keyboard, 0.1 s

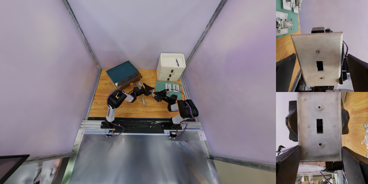R 167 804 436, -78 3 62, 0 100 -6, 69. L 147 802 490, 89 2 46, 4 -100 -3, 85. Camera 954, 0 86 50, 100 0 0

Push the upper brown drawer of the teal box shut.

R> x13 L> a9 s1 e3
